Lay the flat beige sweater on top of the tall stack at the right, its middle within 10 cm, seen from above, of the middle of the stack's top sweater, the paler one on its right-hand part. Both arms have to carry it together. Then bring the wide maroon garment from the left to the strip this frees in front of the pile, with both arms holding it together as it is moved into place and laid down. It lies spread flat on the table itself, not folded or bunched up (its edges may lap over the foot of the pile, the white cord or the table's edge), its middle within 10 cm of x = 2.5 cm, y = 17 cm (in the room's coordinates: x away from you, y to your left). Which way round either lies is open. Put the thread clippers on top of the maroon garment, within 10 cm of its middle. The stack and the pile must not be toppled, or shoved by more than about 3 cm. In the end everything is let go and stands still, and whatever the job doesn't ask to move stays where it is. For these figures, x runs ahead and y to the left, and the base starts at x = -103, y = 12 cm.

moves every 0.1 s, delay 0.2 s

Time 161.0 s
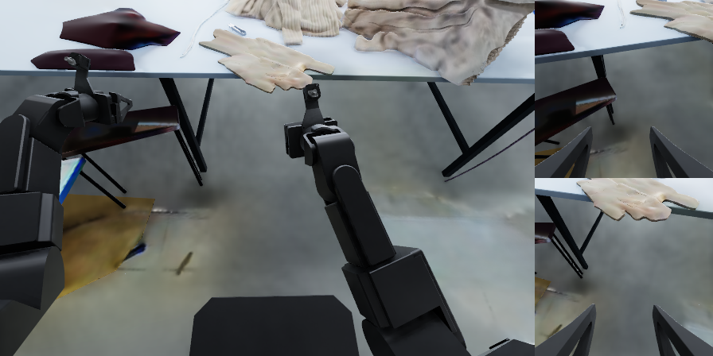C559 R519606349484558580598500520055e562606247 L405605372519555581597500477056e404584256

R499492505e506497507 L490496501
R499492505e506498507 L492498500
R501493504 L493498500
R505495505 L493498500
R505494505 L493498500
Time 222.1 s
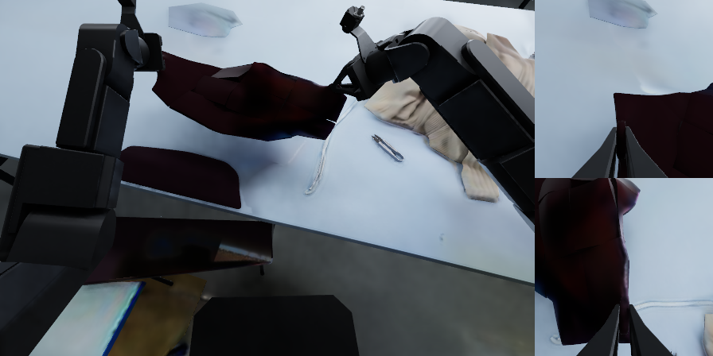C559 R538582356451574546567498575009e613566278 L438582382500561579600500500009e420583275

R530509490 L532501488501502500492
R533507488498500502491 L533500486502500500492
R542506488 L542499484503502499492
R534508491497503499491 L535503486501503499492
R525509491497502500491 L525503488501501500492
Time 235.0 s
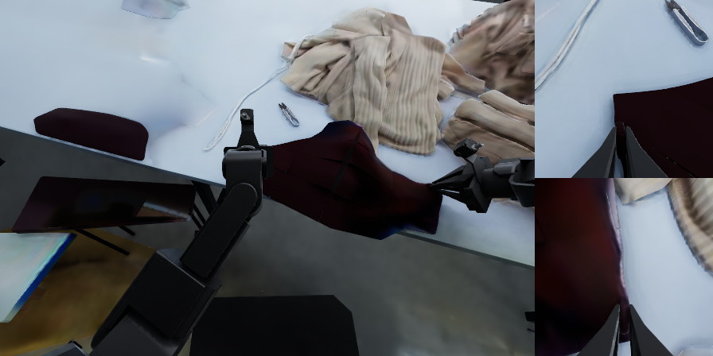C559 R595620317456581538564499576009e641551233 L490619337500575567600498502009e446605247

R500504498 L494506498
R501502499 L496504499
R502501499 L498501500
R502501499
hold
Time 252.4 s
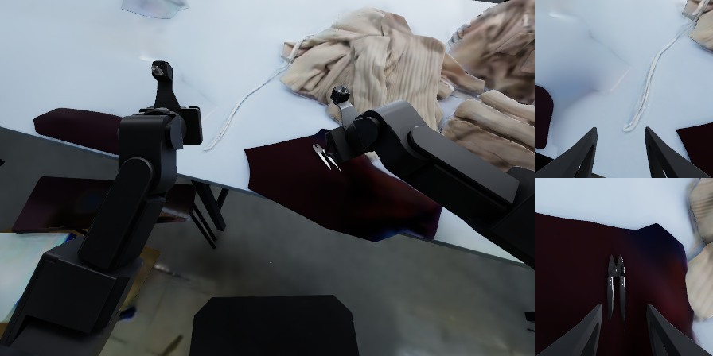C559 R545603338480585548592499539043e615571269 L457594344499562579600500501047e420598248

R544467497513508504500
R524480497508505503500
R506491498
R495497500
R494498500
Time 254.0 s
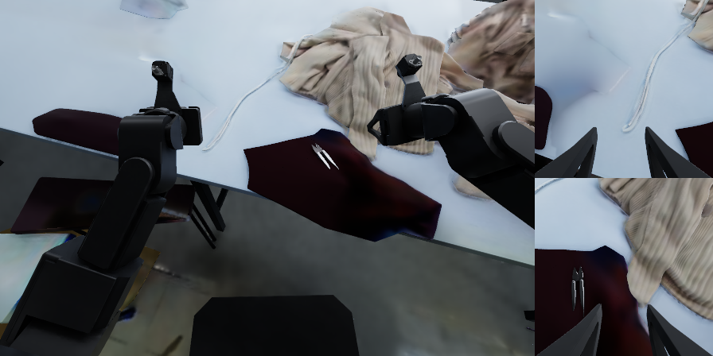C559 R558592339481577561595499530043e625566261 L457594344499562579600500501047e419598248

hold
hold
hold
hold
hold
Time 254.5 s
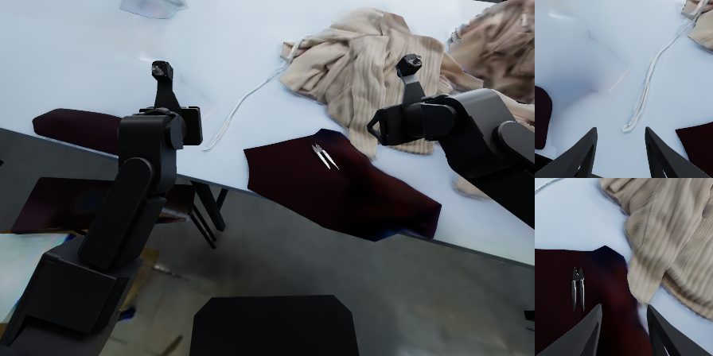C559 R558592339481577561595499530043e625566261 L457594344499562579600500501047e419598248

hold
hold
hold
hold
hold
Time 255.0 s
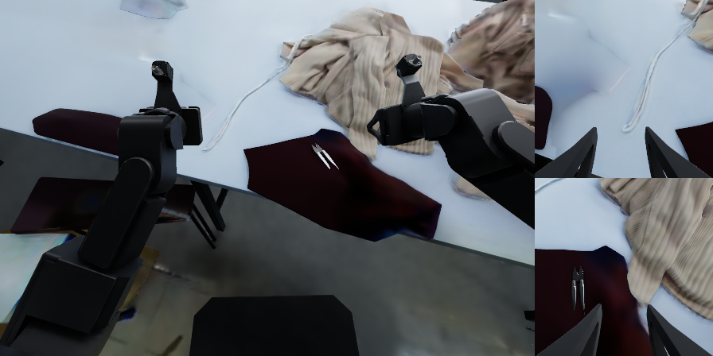C559 R558592339481577561595499530043e625566261 L457594344499562579600500501047e419598248

done
